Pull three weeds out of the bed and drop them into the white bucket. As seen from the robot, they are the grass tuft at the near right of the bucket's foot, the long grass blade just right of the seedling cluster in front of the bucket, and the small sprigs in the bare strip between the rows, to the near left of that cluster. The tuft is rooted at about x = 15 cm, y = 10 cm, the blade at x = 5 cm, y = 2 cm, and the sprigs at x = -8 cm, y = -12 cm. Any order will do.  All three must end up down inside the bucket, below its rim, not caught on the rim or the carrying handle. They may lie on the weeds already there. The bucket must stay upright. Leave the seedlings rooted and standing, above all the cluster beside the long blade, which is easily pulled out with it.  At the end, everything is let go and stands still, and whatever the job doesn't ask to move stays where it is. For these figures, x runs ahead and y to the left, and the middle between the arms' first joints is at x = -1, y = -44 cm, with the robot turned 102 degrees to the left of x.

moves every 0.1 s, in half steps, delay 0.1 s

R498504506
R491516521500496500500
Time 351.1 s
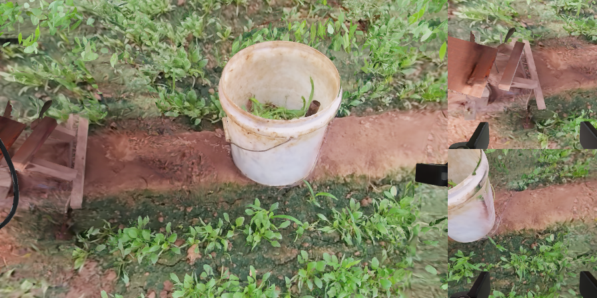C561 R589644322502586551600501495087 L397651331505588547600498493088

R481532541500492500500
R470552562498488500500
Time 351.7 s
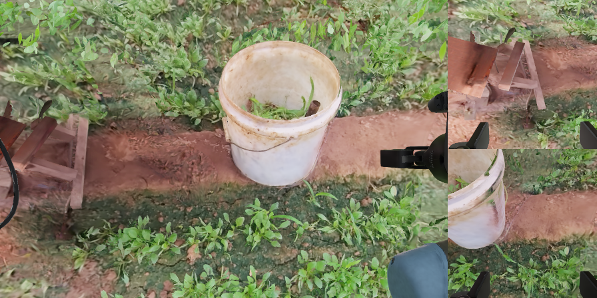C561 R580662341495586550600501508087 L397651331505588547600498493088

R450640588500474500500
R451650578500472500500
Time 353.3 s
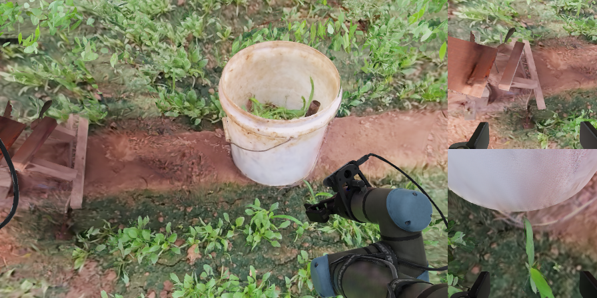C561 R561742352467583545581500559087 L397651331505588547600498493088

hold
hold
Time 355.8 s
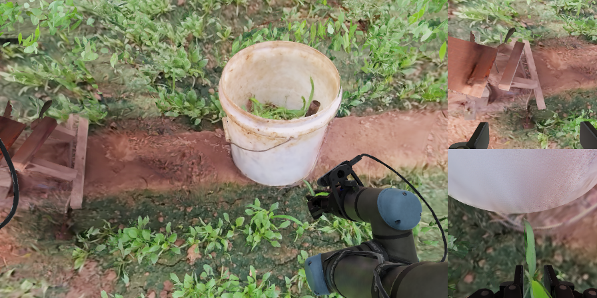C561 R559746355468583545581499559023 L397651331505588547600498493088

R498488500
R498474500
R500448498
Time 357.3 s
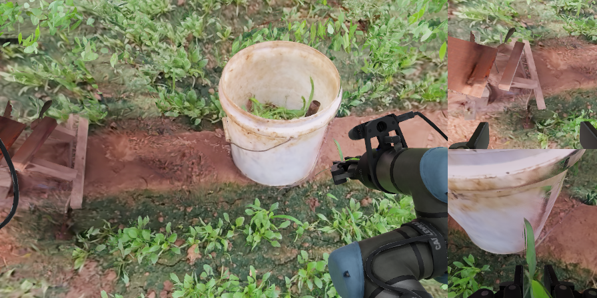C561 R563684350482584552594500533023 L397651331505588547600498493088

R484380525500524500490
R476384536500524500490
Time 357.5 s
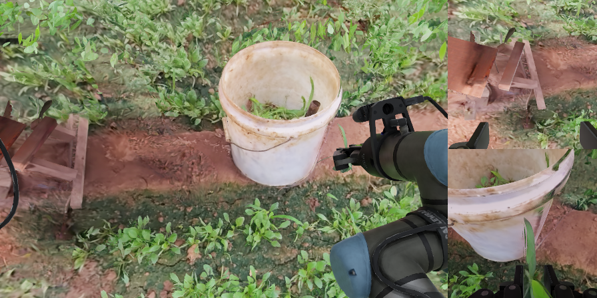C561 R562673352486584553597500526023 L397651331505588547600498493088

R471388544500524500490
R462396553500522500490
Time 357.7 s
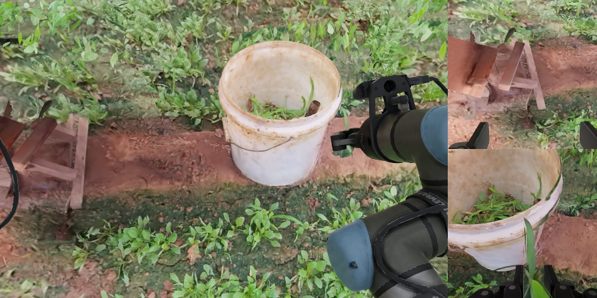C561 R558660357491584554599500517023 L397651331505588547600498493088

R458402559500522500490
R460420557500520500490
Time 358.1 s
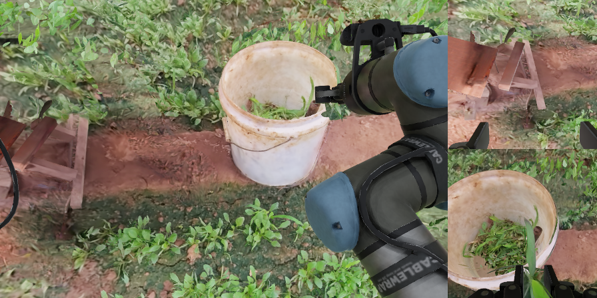C561 R552647366497584555600500505023 L397651331505588547600498493088

R491486515
hold
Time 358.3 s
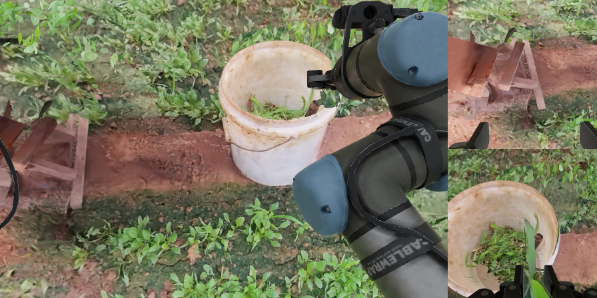C561 R551645367498584555600500504023 L397651331505588547600498493088

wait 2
R493514515498504500490
R472550552498516500490
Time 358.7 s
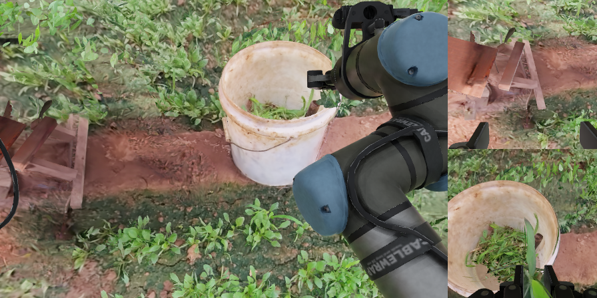C561 R550647369499584554600500502023 L397651331505588547600498493088

R445598594496530500490
R422638622498540500490
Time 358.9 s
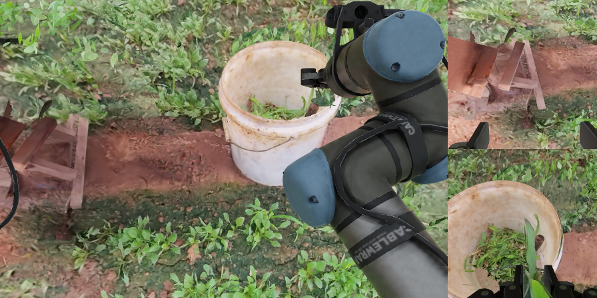C561 R545657378505585553600500492023 L397651331505588547600498493088

R418656620500542500490
R427646599502536500490
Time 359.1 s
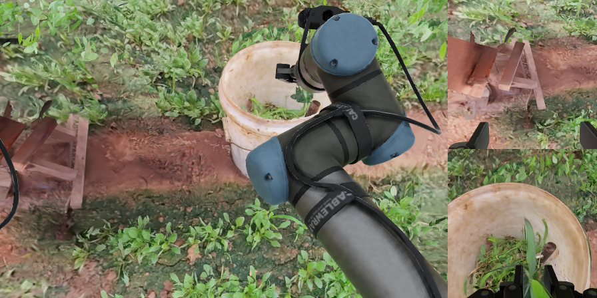C561 R537672389512585552598500479023 L397651331505588547600498493088

R450604564502524500490
R476548528500512500490
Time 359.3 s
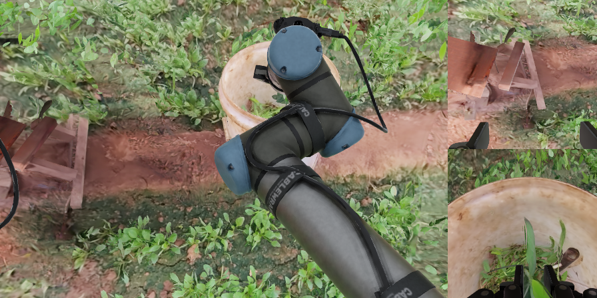C561 R533680394515584551596500472023 L397651331505588547600498493088

R492512507
hold
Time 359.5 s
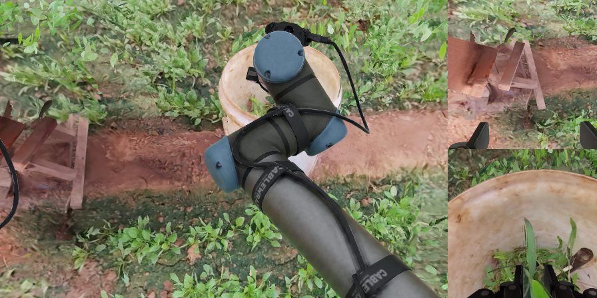C561 R533681394516585551596500471023 L397651331505588547600498493088

hold
hold
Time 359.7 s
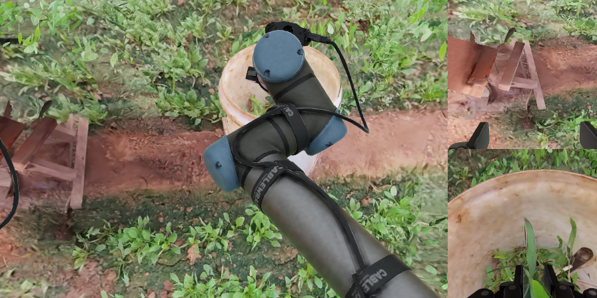C561 R533681394516585551596500471023 L397651331505588547600498493088

R500492500500500500534
R500486500500500500534
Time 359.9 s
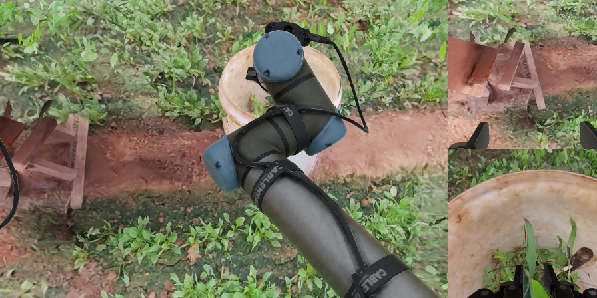C561 R533681395516584551596500471023 L397651331505588547600498493088

R495466492500500500534
R493448484502500500525
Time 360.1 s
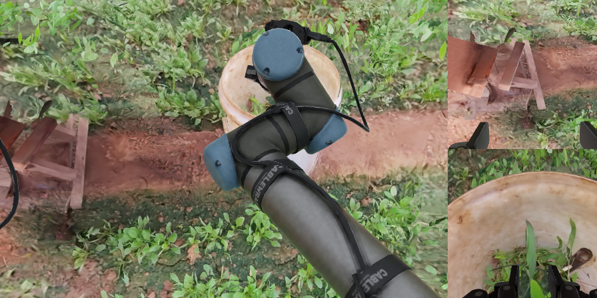C561 R532678394516585551596500471049 L397651331505588547600498493088

R485422461502502500514
R480410443502506500500
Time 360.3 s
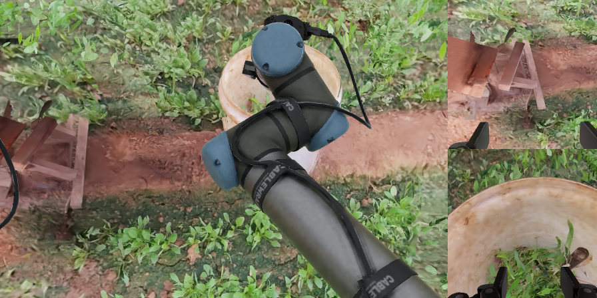C561 R531673392516584551596500471057 L397651331505588547600498493088

R471404426502508500500
R468410420502510500500
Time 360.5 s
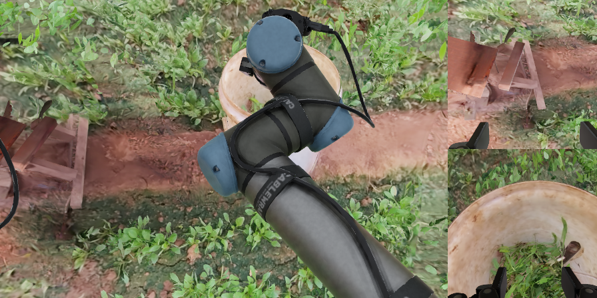C561 R529664385518584551595500468057 L397651331505588547600498493088

R466416414504510500500
R466418412504510500500
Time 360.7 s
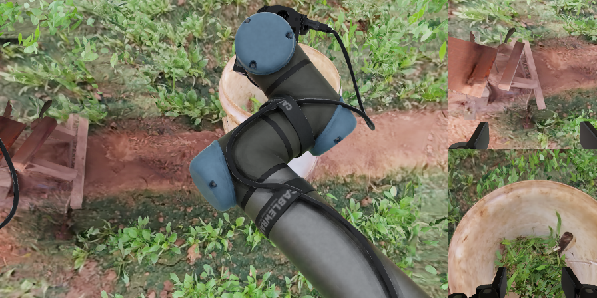C561 R526657378519584551594500465057 L397651331505588547600498493088

R466422410504510500500
R466424410502510500500
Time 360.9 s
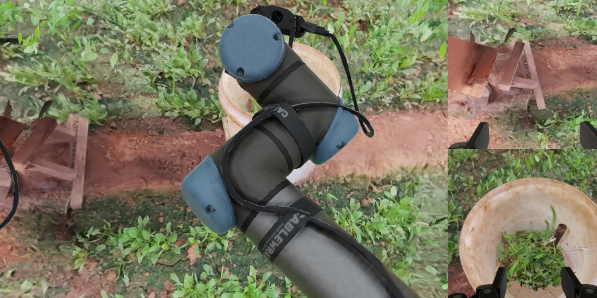C561 R522650370521583552593500462057 L397651331505588547600498493088

R465426408502510500500
R463428406502510500500
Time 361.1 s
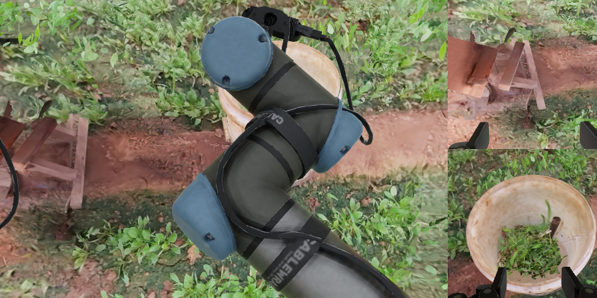C561 R519643361523583551591500459057 L397651331505588547600498493088

R468438416502508500500
R473448428502508500500
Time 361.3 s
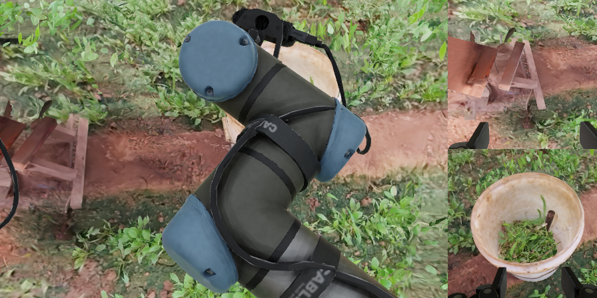C561 R516637353525582551590500457057 L397651331505588547600498493088

R485470461
R495486484
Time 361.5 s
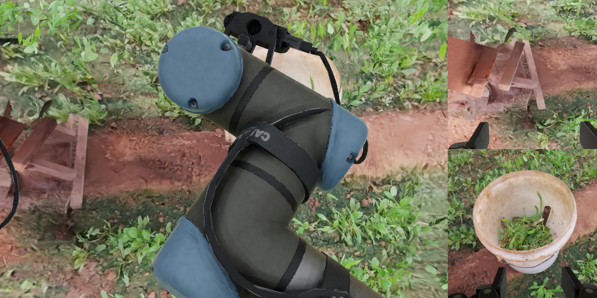C561 R514634348526582551589500455057 L397651331505588547600498493088

hold
hold
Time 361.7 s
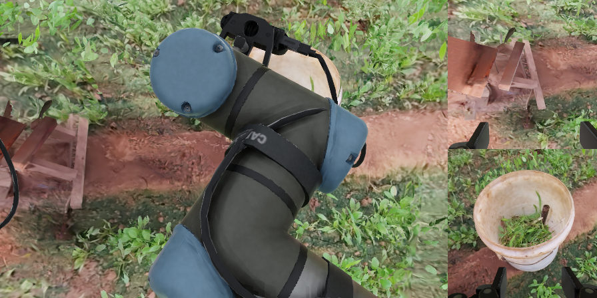C561 R514633348526582551589500455057 L397651331505588547600498493088

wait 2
R496510502
R487540509
R475586516500504500500
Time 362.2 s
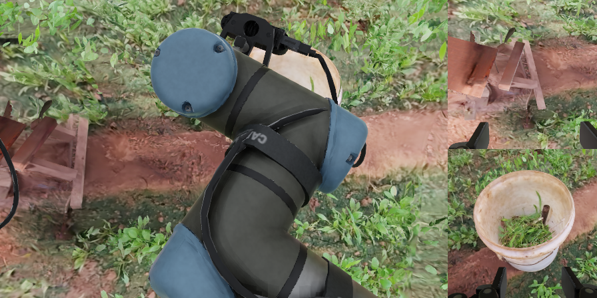C561 R513635349526582551589500455057 L397651331505588547600498493088

R467634522498508500500
R468672524498510500500
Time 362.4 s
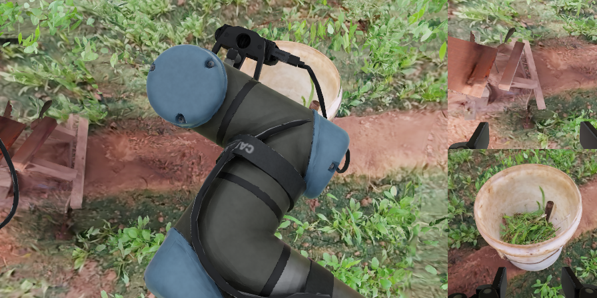C561 R510646351527582551588500453057 L397651331505588547600498493088

R473704520496510502500
R489726511496512502500
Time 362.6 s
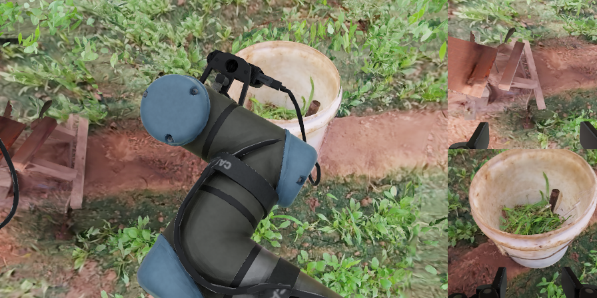C561 R507664353528583549587500450057 L397651331505588547600498493088

R510738499496514502500
R531740486498514500500
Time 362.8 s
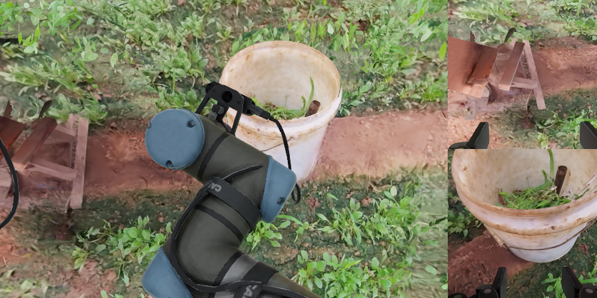C561 R507686353529583547585500447057 L397651331505588547600498493088

R552732470498514500500
R567714459496512500500
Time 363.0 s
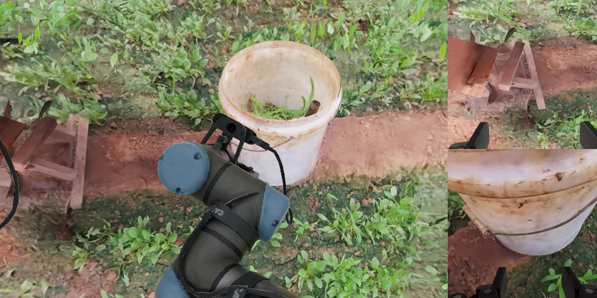C561 R511707351531584545582500443057 L397651331505588547600498493088

R579688450496512502500
R581656448498510502500
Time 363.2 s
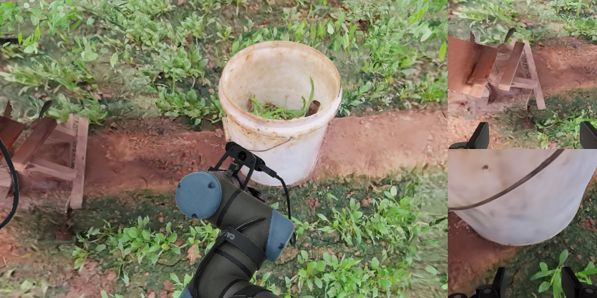C561 R518725347532584543580500440057 L397651331505588547600498493088

R575622451498510500500
R561588460498508500500
